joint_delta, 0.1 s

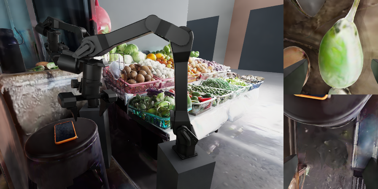R joints 62 95 77 -60 0 40, -191 -21 115, -12 18 -98, 99 -10 -14, 86. L joints 157 82 97 -82 11 115, -95 591 272, 1 43 -90, -4 -90 -43, 68. Camera -388 -464 343, 70 64 -32, 67 -74 -1

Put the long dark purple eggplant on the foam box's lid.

L482447523497486488501
